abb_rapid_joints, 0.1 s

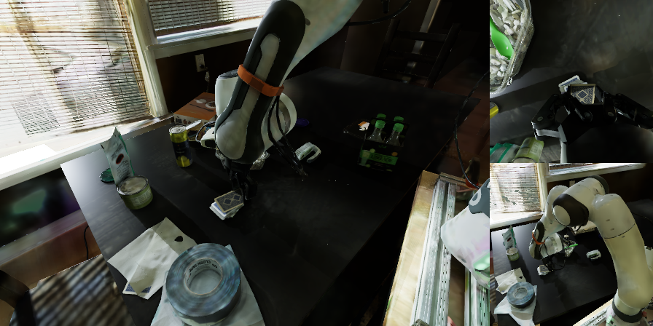R joints 28 35 -13 -127 20 159 -67, 523 112 42, 0 -1 -100, -92 40 -1, 62. Camera 205 496 530, 49 -63 -60, -80 -60 -3
MoveAbsJ [27.5,34.8,-12.7,-126.6,20.5,159.4,-67.1], vmax, fine, tool0;
g_MoveTo 61.6;

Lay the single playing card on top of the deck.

MoveAbsJ [26.3,37.1,-11.7,-124.4,21.6,159.6,-67.1], vmax, fine, tool0;
g_MoveTo 51.9;
